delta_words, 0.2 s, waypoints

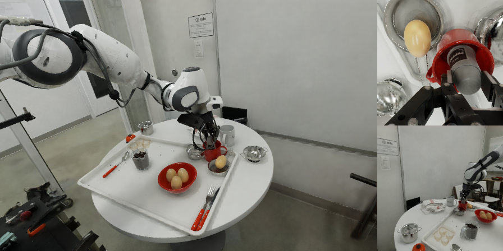R 35 466 738, 13 98 11, -69 1 73, 37. Camera 585, -7 46 89, 99 14 0

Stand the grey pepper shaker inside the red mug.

R right 7 down 29 away 6 tipaway 2 tipright 1 close 36
